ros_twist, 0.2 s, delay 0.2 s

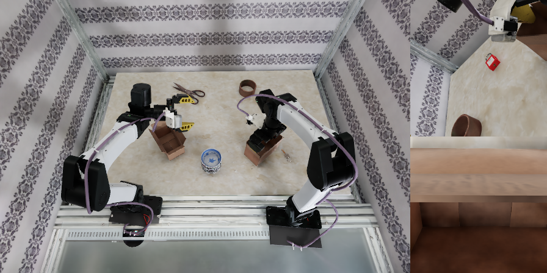R 271 -190 112, 1 0 -100, 72 -69 1, 92. L 285 100 259, 23 -95 -21, -67 0 -75, 73. Camera -193 -7 925, 50 6 -87, 9 -100 -2

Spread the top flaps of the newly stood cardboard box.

right_twist: {linear: {x: 0.012, y: 0.004, z: -0.033}, angular: {x: 0.00, y: 0.00, z: 0.00}}
right_gripper: {position: 0.093}
left_twist: {linear: {x: 0.000, y: 0.000, z: 0.000}, angular: {x: 0.00, y: 0.00, z: 0.00}}
left_gripper: {position: 0.073}
